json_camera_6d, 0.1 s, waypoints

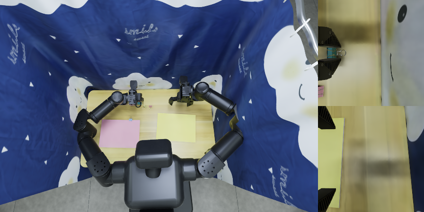R 145 -6 1203, -9 35 93, 100 7 7, 108. L -157 -44 1303, 1 10 99, 100 0 -1, 22. Camera 1273, -1 -29 -96
{"right": {"position": [0.145, -0.006, 1.203], "rotation": [0.038, -0.935, 0.352, 0.996, 0.066, 0.068], "gripper": 0.108}, "left": {"position": [-0.157, -0.044, 1.303], "rotation": [0.000, -0.995, 0.104, 1.000, -0.001, -0.007], "gripper": 0.022}}

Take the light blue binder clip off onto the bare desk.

{"right": {"position": [0.144, -0.006, 1.203], "rotation": [0.034, -0.932, 0.360, 0.996, 0.063, 0.069], "gripper": 0.108}, "left": {"position": [-0.158, -0.058, 1.273], "rotation": [-0.005, -0.996, 0.085, 1.000, -0.006, -0.013], "gripper": 0.022}}
